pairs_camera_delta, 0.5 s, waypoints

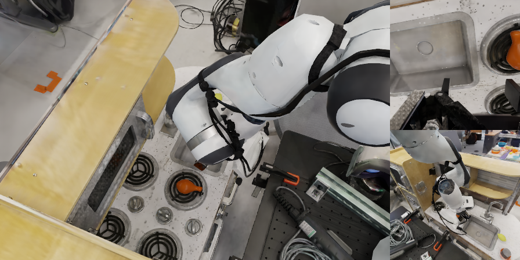R 32 69 1026, -26 34 90, -53 73 -43, 71. Camera 1044, 0 -50 -87

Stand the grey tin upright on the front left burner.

position x=+113 y=-151 z=+88 rotation rx=+1.8 ry=+12.1 rz=+24.1 grip=+1
